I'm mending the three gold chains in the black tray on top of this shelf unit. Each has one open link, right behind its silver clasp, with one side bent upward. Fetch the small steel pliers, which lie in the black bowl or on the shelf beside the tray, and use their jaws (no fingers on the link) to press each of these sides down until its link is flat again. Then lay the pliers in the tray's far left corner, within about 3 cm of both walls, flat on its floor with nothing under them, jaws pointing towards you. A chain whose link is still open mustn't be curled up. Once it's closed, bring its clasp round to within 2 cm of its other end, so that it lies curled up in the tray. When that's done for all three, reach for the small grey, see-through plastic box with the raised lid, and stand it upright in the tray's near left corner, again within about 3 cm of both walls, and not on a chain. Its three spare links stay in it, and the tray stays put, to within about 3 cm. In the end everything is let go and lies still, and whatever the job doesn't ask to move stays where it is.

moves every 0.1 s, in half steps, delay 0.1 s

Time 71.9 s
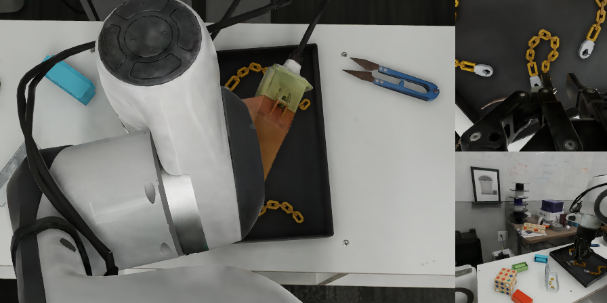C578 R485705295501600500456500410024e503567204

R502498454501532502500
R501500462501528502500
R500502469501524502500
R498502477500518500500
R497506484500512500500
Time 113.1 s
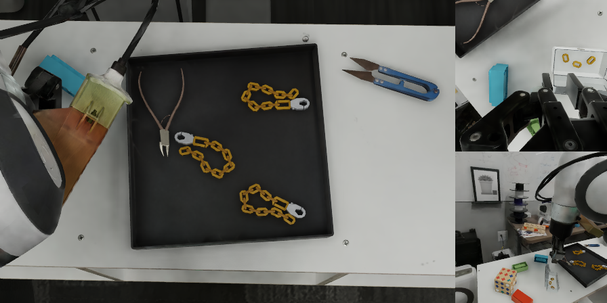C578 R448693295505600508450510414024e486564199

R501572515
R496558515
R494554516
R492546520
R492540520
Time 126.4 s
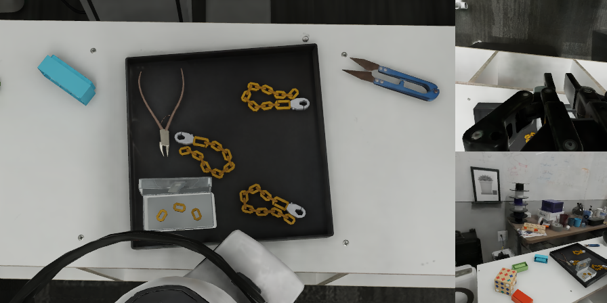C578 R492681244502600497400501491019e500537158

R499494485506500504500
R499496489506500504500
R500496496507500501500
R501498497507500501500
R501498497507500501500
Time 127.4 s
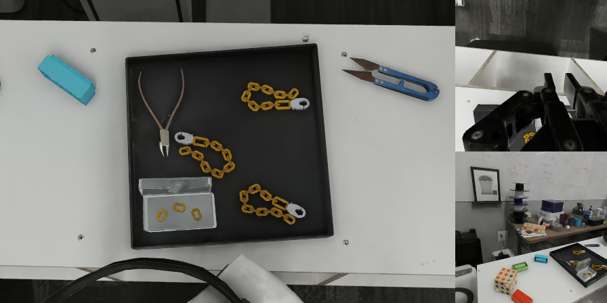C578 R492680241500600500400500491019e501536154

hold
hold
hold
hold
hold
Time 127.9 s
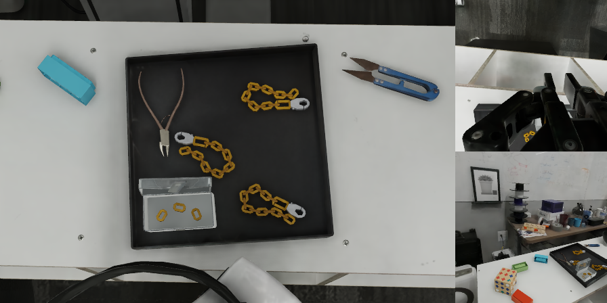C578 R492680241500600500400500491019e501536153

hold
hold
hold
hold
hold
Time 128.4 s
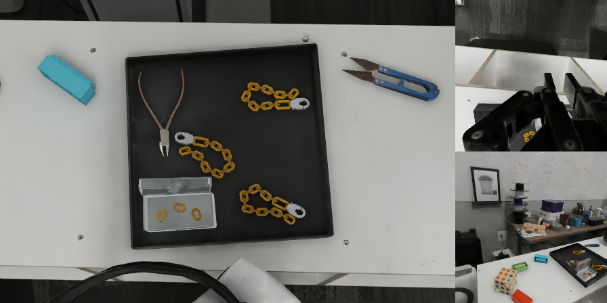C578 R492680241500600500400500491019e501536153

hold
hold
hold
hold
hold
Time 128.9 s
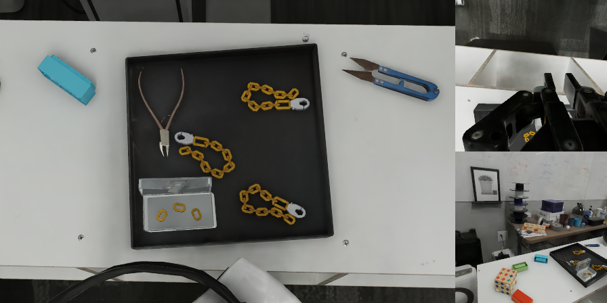C578 R492680241500600500400500491019e501536153

done
